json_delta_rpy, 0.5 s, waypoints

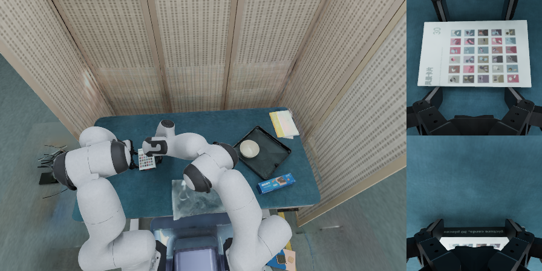R 542 228 10, -9 34 -94, -98 -22 1, 85. L 522 342 12, 10 -41 -91, -98 -20 -2, 85. Camera -80 -40 1192, 55 -2 -84, -4 -100 0

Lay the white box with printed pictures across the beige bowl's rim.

{"right": {"position": {"x": -4.3, "y": 23.0, "z": 55.8}, "rotation": {"roll": -0.4, "pitch": -0.5, "yaw": -0.5}}, "left": {"position": {"x": 0.4, "y": -21.7, "z": 55.9}, "rotation": {"roll": -1.5, "pitch": 0.9, "yaw": 0.6}}}
